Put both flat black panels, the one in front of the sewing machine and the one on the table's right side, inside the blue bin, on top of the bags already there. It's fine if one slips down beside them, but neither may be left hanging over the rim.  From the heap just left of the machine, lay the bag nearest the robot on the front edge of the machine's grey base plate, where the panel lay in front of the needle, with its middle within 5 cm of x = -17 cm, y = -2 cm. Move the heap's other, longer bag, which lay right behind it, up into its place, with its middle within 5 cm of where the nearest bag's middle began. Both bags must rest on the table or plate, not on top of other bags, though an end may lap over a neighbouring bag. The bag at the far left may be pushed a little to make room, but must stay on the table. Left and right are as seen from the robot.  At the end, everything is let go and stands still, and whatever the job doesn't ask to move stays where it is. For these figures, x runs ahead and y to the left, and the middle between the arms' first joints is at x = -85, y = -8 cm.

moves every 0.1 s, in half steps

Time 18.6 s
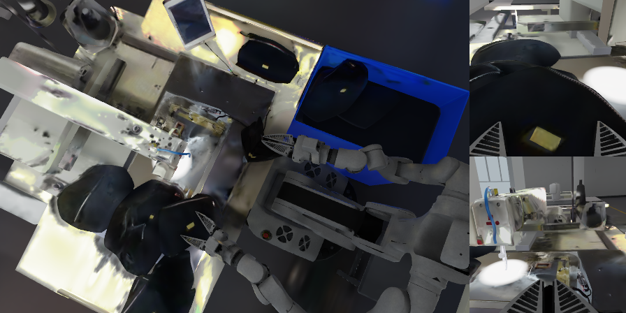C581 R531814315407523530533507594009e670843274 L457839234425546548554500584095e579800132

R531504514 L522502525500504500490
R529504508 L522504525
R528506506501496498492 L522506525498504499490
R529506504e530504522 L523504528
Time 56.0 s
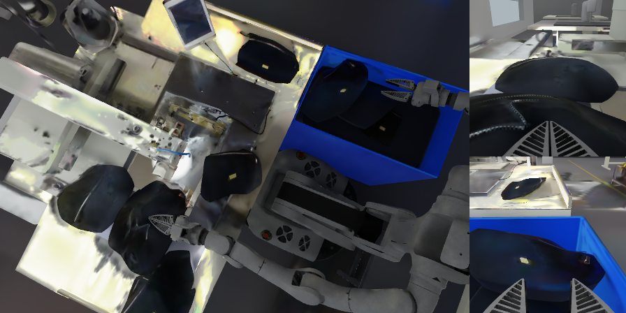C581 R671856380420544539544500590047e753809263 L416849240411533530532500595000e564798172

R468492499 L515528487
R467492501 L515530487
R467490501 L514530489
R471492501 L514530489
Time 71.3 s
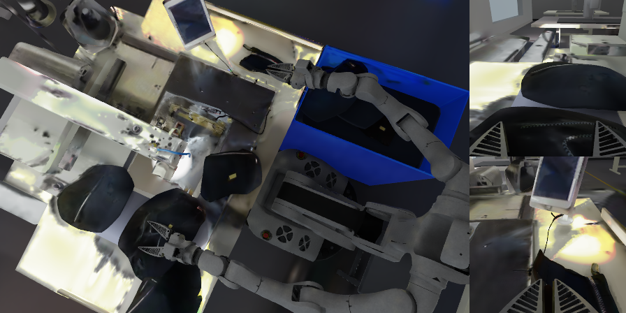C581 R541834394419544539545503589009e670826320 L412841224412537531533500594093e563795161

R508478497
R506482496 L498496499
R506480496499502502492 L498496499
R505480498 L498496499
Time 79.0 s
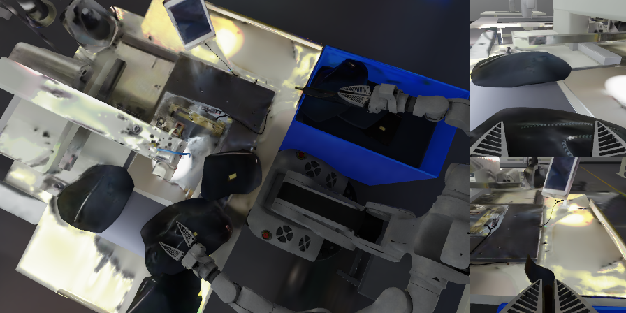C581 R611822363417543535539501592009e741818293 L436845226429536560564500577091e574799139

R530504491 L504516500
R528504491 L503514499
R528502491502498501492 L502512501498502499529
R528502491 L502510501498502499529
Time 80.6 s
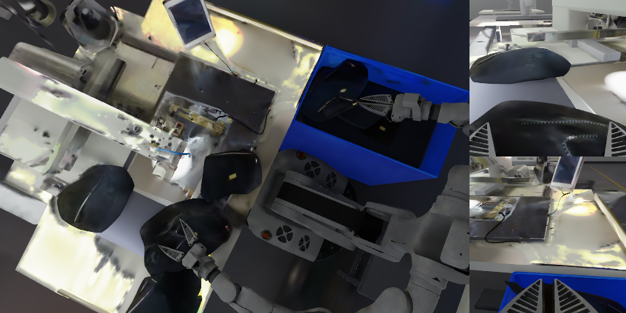C581 R632825353415543531534501594009e754809265 L436846225429537560565500576118e574799139

R532506492503500499492e513474460
R528504491e512474464
R527508488500496500492 L500494500
R529508489 L500490500
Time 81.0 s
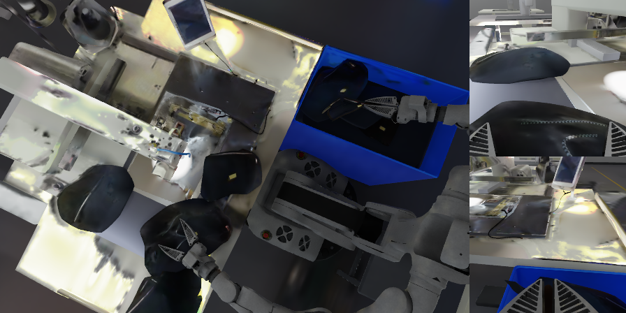C581 R637826351415543530533500594009e755805258 L436846226430537560565500576118e574799139

R532508492 L499486497
R531508490501498498492 L497482497
R529508489 L497480497
R531508490e491502470 L496480498
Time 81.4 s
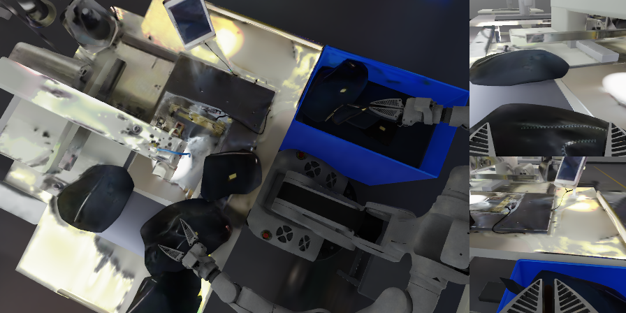C581 R643827349414543528531500595009e755803252 L437844226430537561565500576119e574798139

R531508490500498500492e488506468 L497480497
R527504492 L497480497
R528506495 L496476494
R532510492501498498492 L496472494
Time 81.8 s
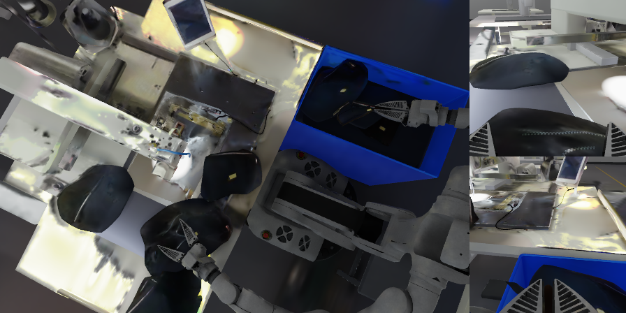C581 R647828347414543528531500595009e754803247 L437842226430537561565500576119e574797138

R531512490 L496470494
R531512490e488504477 L497470492
R529512489500498500492e486508477 L497468492
R529508493 L497468492
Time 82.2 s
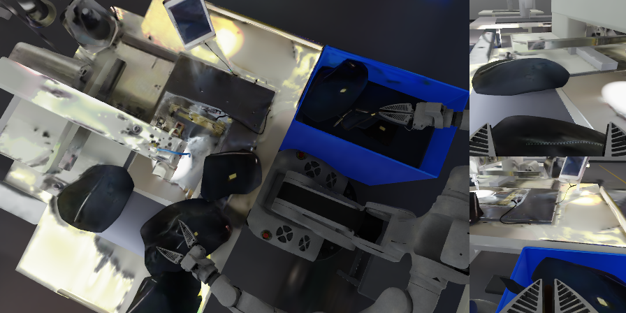C581 R653830345414543526529500596009e752802242 L437836225430537561565500576119e574795137

R529508493 L497470492
R528510491500498500492 L497472492
R526514490 L500470489
R526518490 L504468486
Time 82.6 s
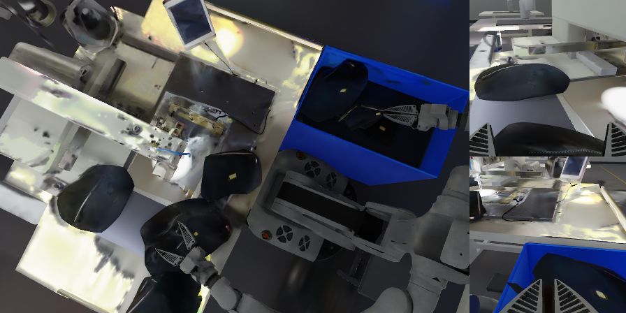C581 R657831343413543525528500596009e751802239 L437832224430537561565500576119e574794135

R528520491 L505470483
R527520492501498498492 L508476482
R527520492 L506478481
R526520490 L505478483e509500489
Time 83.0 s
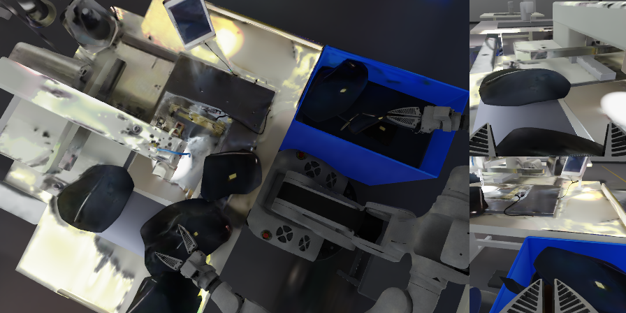C581 R663835342413543525527500596009e749801236 L438825220429537560565500576119e575792132

R526520490 L507476484e509500489
R526518492e507480490 L511482490
R522522494e510478493 L511482485
R521526498 L508480482
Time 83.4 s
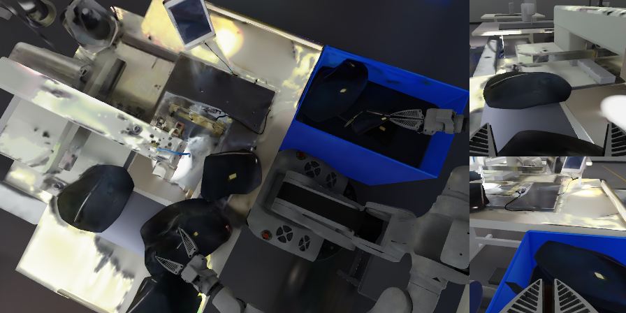C581 R667838340413543525527500596009e749799234 L439821218429537560565500576119e577791130

R516530498 L509482480
R515530496 L511480481
R514528498e503492497 L511480481
R514528498e505488498 L511480481
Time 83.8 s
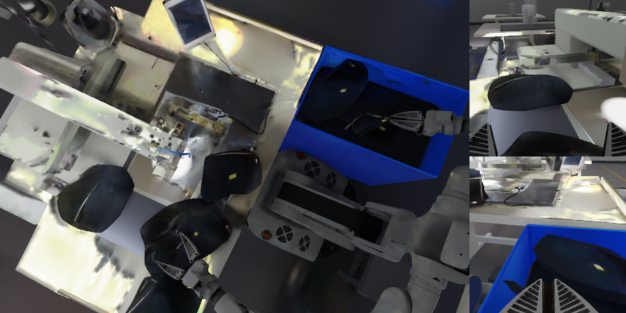C581 R669844340413543525527500596009e748800234 L441816214429537560565500576119e578789127

R518530499 L511482481
R516528498501502498492 L510484482
R511526500 L505492489
R511528505500502500492e504496502 L502498496
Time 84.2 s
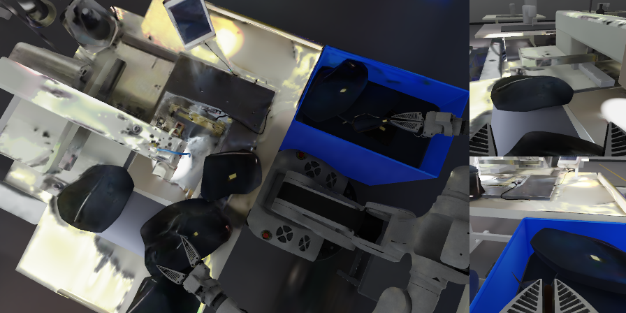C581 R672849341413543526529500596009e748800234 L442813212429537560565500576119e580788125

R510530507e508494506
R512530507501502498492
R512530507
R512530507500502500492
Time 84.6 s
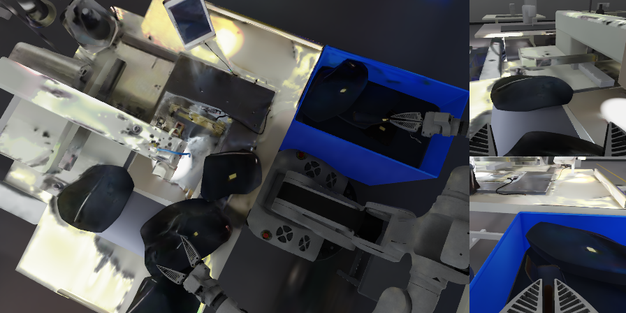C581 R674854343414543527531500595009e749801235 L442813212429537560565500576119e580788125

R510530507500502500492
R507526505e505498504
R507524510501502498492e508496508
R513522515
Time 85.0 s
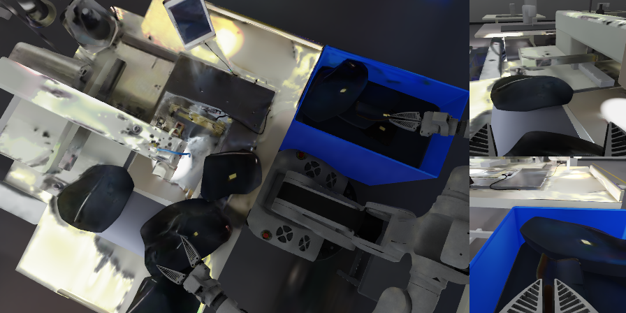C581 R676859345415543529532500595009e749802237 L442813211429537560565500576119e580787125

R512522516500504500492
R510522517
R510522517500504500492
R510522517
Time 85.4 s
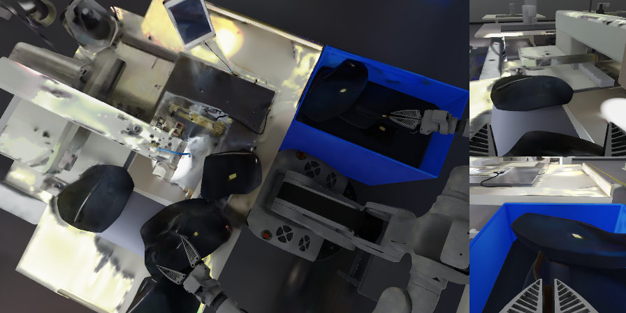C581 R679862349415543532535501594009e749804239 L442813211429537560565500576119e580787125

R512524518503502499492e505504513
R508518512e506500511
R510514513501502498492
R510516517
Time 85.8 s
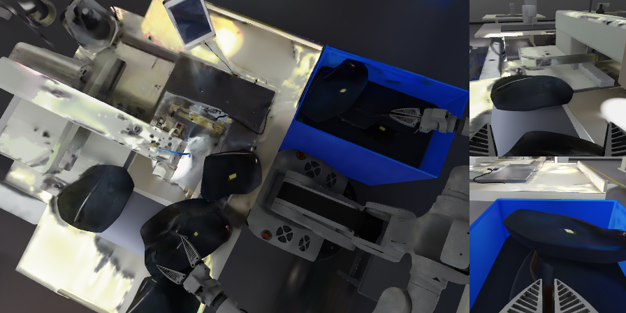C581 R680865352416543533537500593009e749805241 L442814211429537560565500576119e580787125

R511518520500504500492
R512516523
R514516523500504500492
R511514525
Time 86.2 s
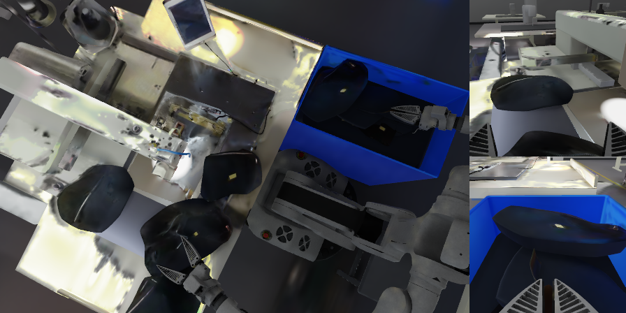C581 R683869357417543535539501592009e749808244 L442814211429537560565500576119e580787125

R511516525501502498492
R507510514
R507512514
R512516518501502498492
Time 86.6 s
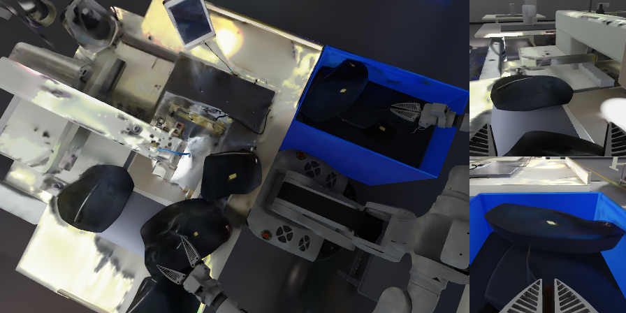C581 R684871361417543537541501591009e749810247 L442814211429537560565500576119e580787125

R511518520
R513520521501502498492
R513520521
R508516512
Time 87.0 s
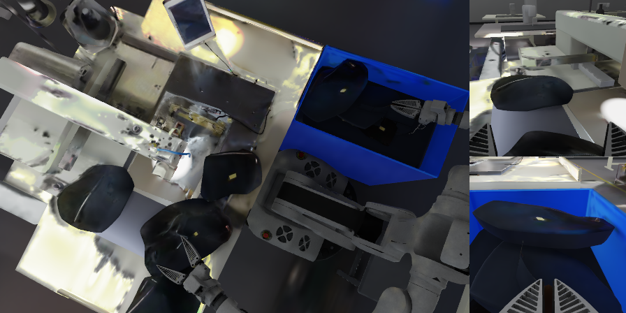C581 R686874365418543538543500590009e748812251 L442813211429537560565500576119e580787125

R506518511
R510522513499500497492
R511524516
R510522517
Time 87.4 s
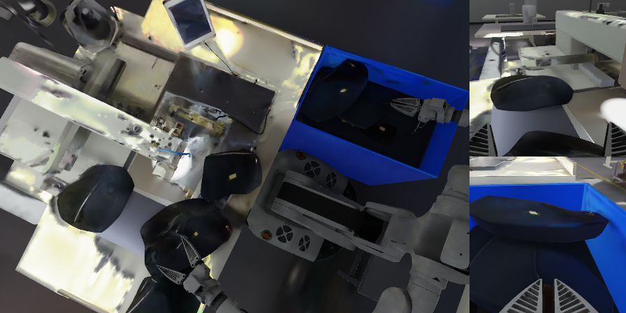C581 R688877369419544539543501590009e748814254 L442813211429537560565500576119e580787125

R509522519
R506514511e504500515
R506514511e504498515
R510518513501500498492
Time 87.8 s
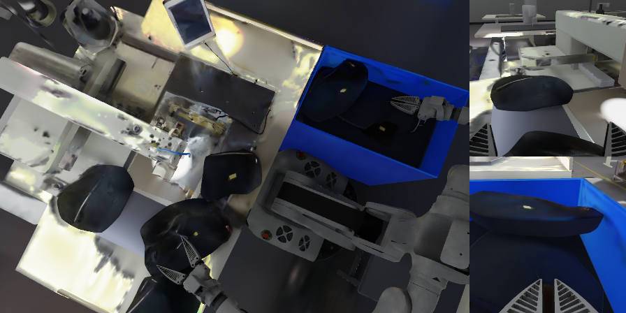C581 R690880372419544539543500590009e747816258 L442813211429537560565500576119e580787125

R510522517
R506522516
R506524516
R503518508
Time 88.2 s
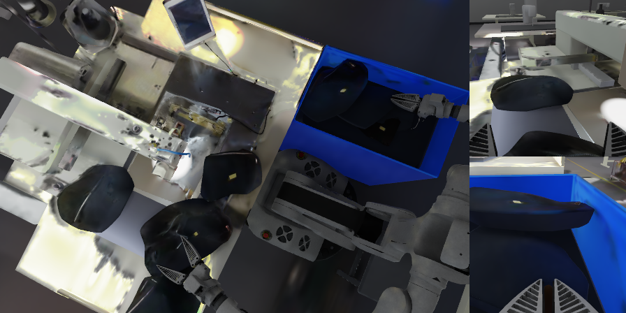C581 R692884376419544540544500590009e746818262 L442813211429537560565500576119e580787125

R498510499499500497540e505496504
R498506495499500497540e507492499
R501506492498498499529
R501506494498498499506
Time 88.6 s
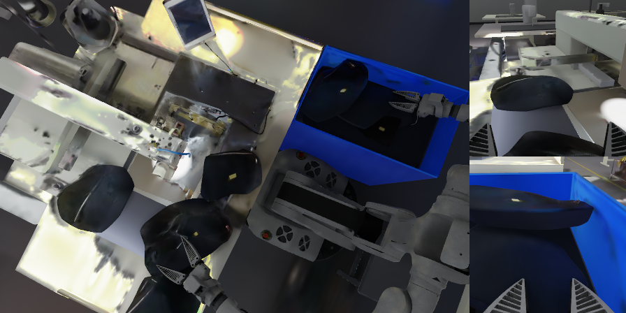C581 R692884376420544540544500590047e747817263 L442813211429537560565500576119e580787125

R501506494
R499502497
hold
R498490499
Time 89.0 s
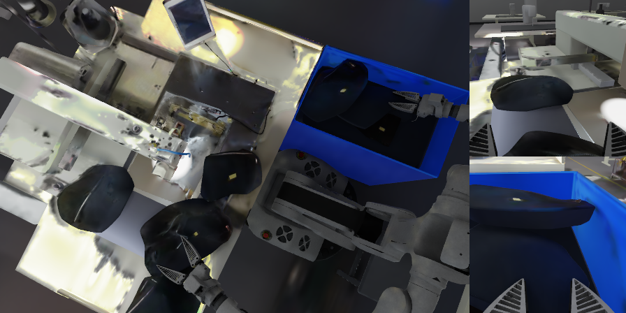C581 R692884376419545539543500590047e747817263 L442813211429537560565500576119e580787125

R496478498
R496472500
R499470502
R501478503
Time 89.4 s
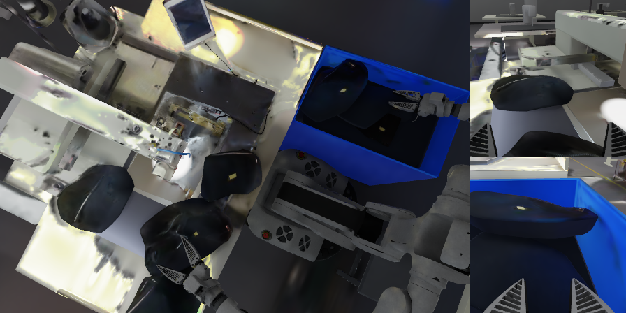C581 R690879375419545538543500590047e749815262 L442813211429537560565500576119e580787125

R501478503
R498474504
R496472505
R496472505
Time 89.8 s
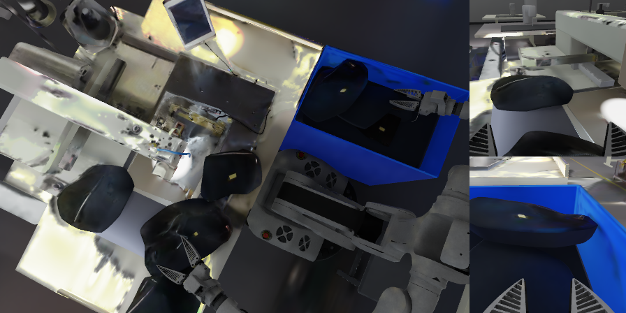C581 R688874376419545538543500590047e751812261 L442813211429537560565500576119e580787125

R497470503
R498470504
R498472504
R497474503
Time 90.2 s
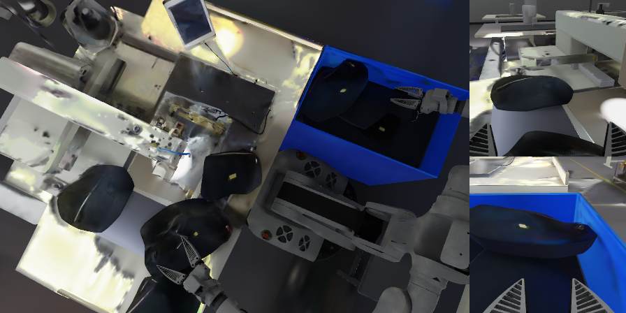C581 R687869376419545538543500590047e752810260 L442813211429537560565500576119e580787125

R497476503
R498476504
R498478504
R498482504
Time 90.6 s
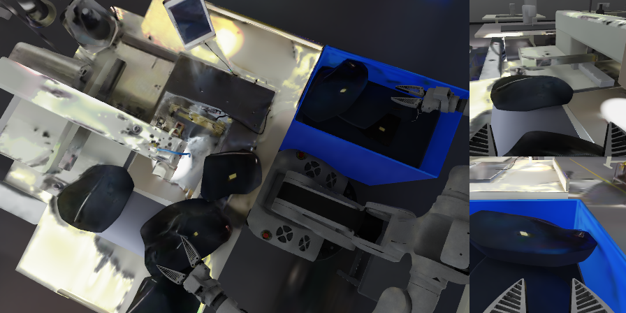C581 R686864376419545538543500590047e754807259 L442813211429537560565500576119e580787125

R501484503
R501484503
R500486504
R500486504
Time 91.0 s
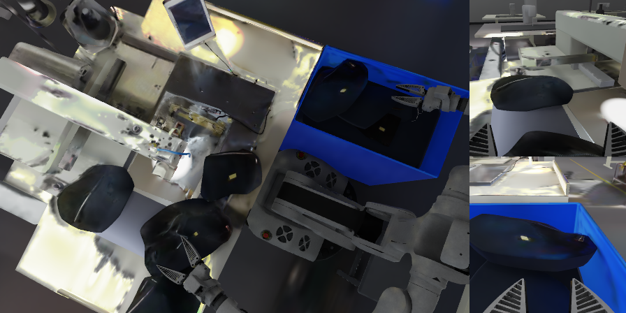C581 R685862376419545538543500590047e754806259 L442813211429537560565500576119e580787125

R500488504
R501488503
R501488503
R500490504
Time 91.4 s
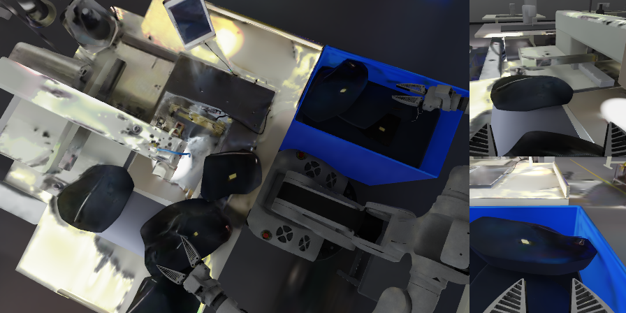C581 R684860376419545538543500590047e755805259 L442813211429537560565500576119e580787125

R500490504e495506496
R500488504e495508496
R497490501
R498492499
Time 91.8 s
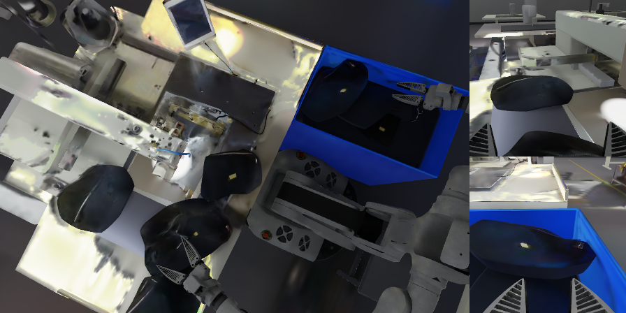C581 R684857377419545539543500590047e755806259 L442813211429537560565500576119e580787125

R500492500
R501490503
R501492503
R503496503
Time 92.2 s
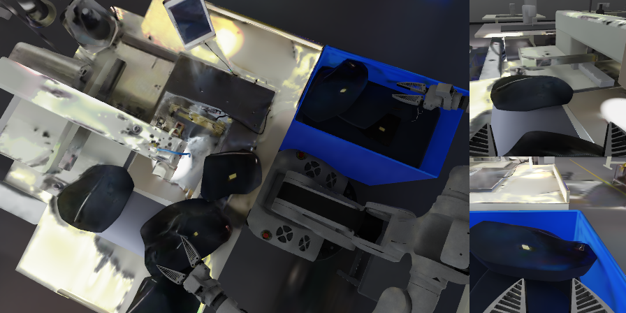C581 R683856376419545538543500590047e755805259 L442813211429537560565500576119e580787125

R503498503
R503498503
R503498503
R503498503
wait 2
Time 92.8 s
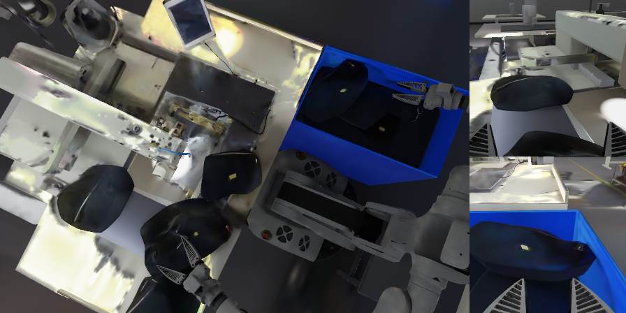C581 R684856377419545539543500590047e755805259 L442813211429537560565500576119e580787125

hold
hold
hold
hold
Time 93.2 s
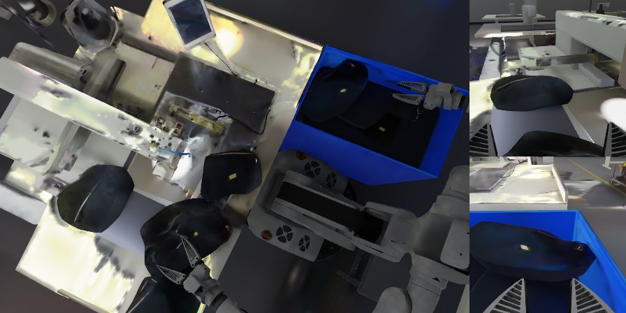C581 R684856377419545539543500590047e755805259 L442813211429537560565500576119e580787125

hold
hold
hold
hold
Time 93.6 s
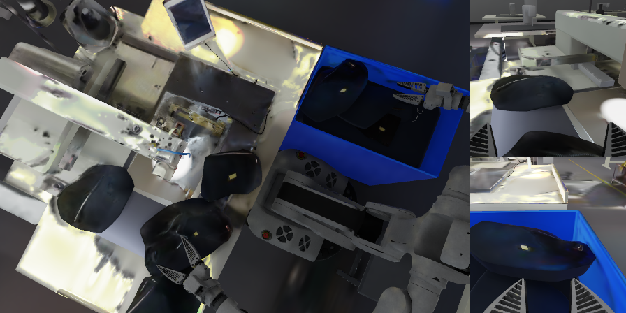C581 R684856377419545539543500590047e755805259 L442813211429537560565500576119e580787125

hold
hold
hold
hold
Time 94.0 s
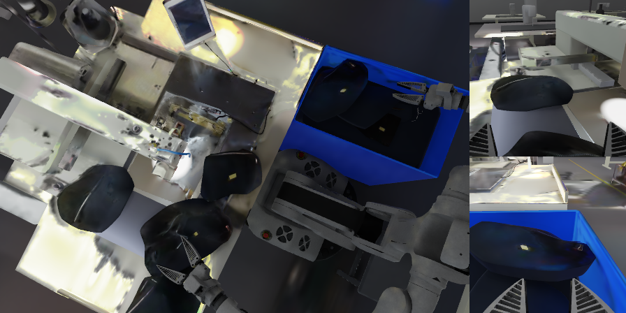C581 R684856377419545539543500590047e755805259 L442813211429537560565500576119e580787125

done
